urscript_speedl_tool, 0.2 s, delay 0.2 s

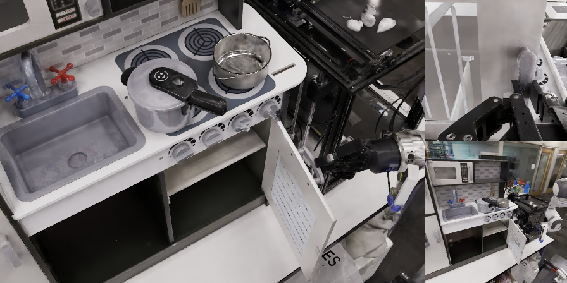R 230 951 625, -98 1 -17, -1 -100 -2, 16. Camera 1344, 0 81 59, 100 0 0

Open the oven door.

speedl(in_tool([0.000, 0.000, 0.000, 0.00, 0.00, 0.00]), a=5)
rq_move(254)
